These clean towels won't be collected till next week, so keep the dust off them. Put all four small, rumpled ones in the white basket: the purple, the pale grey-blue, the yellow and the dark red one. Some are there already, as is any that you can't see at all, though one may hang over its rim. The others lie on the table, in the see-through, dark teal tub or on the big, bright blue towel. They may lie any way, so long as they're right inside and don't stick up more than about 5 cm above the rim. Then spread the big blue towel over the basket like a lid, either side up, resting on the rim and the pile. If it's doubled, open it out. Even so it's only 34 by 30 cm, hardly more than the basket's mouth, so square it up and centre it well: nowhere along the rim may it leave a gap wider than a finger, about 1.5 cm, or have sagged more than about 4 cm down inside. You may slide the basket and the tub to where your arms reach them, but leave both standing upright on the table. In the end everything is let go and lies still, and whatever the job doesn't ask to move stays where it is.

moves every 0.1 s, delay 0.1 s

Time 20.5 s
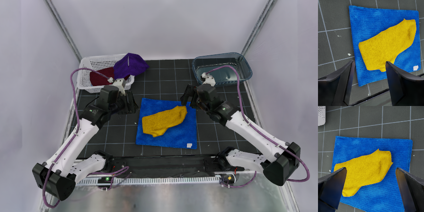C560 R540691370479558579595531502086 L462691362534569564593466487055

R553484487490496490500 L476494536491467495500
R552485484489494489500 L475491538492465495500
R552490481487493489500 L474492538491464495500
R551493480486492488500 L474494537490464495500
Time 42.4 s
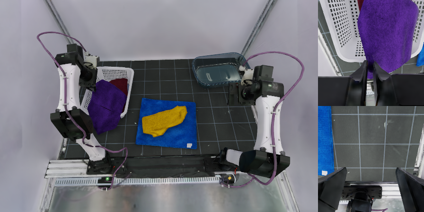C560 R592683358500586550600499501086 L414683384505595531599500483009

L500504499
L500504499
L500504498
L500504498
L501504498
L501504498
L501504498
L501503498
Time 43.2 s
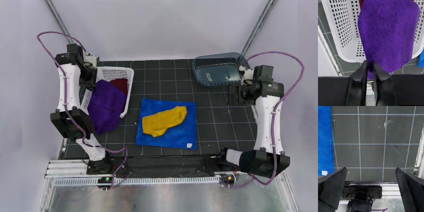C560 R592683358500586550600499501086 L414683384505595531599501483009

L501503498
L501502499
L501502499
hold
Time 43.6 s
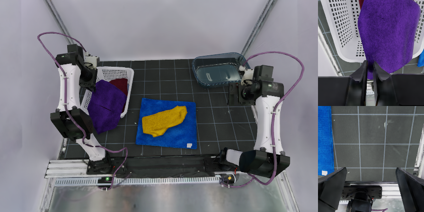C560 R592683358500586550600499501086 L414684384505595530599501483009

hold
L500495502500500499491
L499489504502499499491
L498477511505499498491
L497466518508498497491
L497472529509498497491
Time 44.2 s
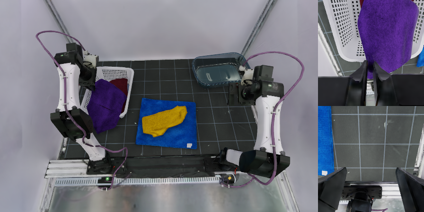C560 R592683358500586550600499501086 L413681385504594532599501484009

L498484534507499497491
L501507538503500497491
L501521542501501497491
L500532542502501497491
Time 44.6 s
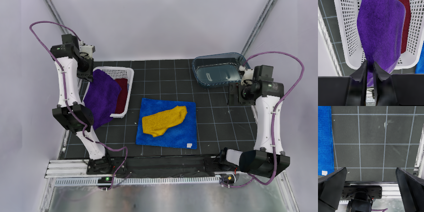C560 R592683358500586550600499501086 L411679396505593537599500487009

L499534545505501498491
L499535545508501499491
L499540544508501499491
L499545543507502499491
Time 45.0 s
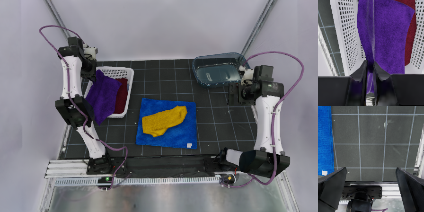C560 R592683358500586550600499501086 L410689404505592538599500488009

L498546542507502499491
L498544540508502499491
L498544539509502499491
L497543538510502499491
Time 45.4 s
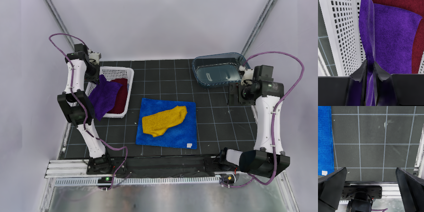C560 R592683358500586550600499501086 L409703410505593537599499489009

L497549537509503499491
L498547533507504499491
L499541530506504499491
L503530523505504498491
